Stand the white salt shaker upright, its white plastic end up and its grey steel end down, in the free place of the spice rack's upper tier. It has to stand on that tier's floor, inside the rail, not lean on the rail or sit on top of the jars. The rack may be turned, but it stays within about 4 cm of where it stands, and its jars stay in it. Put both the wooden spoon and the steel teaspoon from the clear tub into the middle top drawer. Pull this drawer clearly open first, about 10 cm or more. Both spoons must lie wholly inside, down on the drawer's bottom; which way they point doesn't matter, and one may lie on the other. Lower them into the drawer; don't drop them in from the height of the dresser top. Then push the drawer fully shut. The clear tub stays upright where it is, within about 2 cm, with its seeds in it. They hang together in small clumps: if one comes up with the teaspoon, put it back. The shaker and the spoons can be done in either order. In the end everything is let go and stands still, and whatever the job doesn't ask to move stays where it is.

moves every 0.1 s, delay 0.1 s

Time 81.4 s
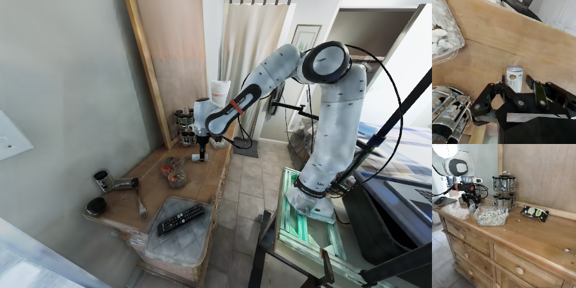C532 R486624403499600500507500400058e586498380

R496504501500500499460
R495501501500500500460
R495500500499500500460
R497500500499500500460
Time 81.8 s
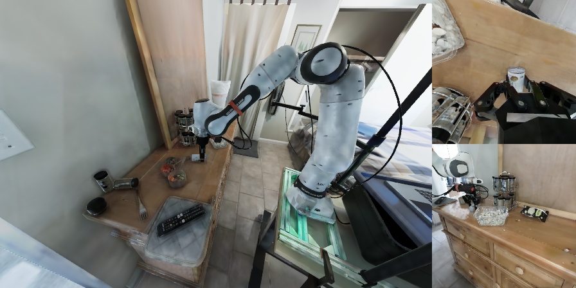C532 R485626403500600500507500400041e585499380

R498500500499500500460
hold
hold
hold
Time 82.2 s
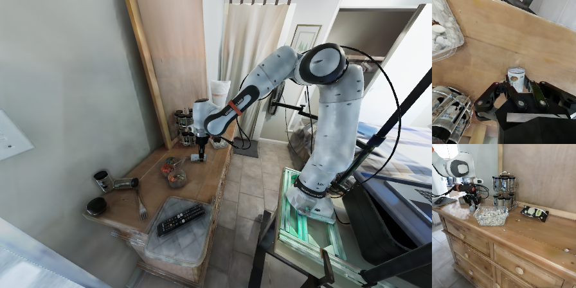C532 R484626403500600500507500400041e585499380

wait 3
R506492499
R511484500
R519475500
R526465502
R525468502
R522475500
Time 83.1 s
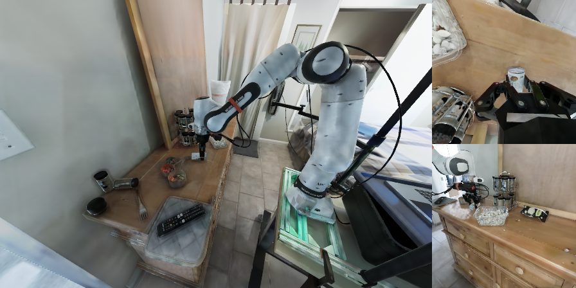C532 R486621404500600498506498400041e587497379

R518484497
R515490496
R513493496
R510493498
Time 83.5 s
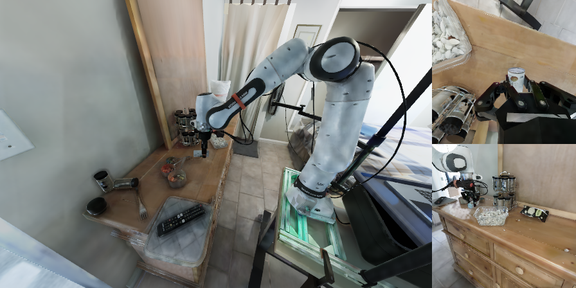C532 R489618403500600499507499400041e591495377

R507494500
R503495500
R501498500
hold
